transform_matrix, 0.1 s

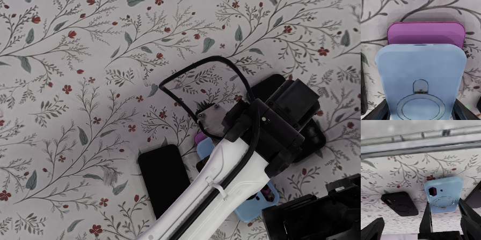R 95 -98 97, 37 -2 -93, 8 100 1, 95. L 183 -48 28, 0 0 -100, 11 -99 0, 75. Camera 126 83 746, 23 -11 -97, -42 -91 1
right matrix: -0.927 0.082 0.366 0.095 0.079 0.997 -0.023 -0.098 -0.366 0.008 -0.931 0.097; gripper: 0.095
left matrix: 0.993 0.115 -0.003 0.183 0.115 -0.993 -0.004 -0.048 -0.004 0.004 -1.000 0.028; gripper: 0.075

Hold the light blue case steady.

left matrix: 0.994 0.113 0.004 0.184 0.113 -0.994 -0.007 -0.048 0.003 0.007 -1.000 0.030; gripper: 0.035
